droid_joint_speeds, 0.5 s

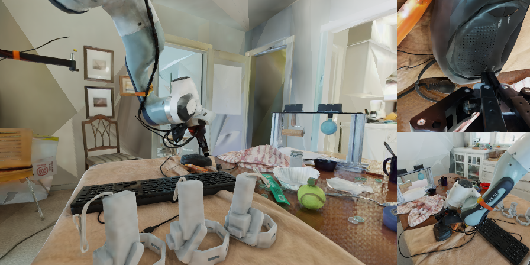R joints 18 46 -3 -98 -8 175 56, 761 219 65, 50 11 -86, 44 82 37, 0. Camera 178 -395 233, 66 75 -9, 75 -66 3

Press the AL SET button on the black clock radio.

[0.05, -0.24, -0.01, -0.15, 0.00, -0.09, 0.02, 1.00]
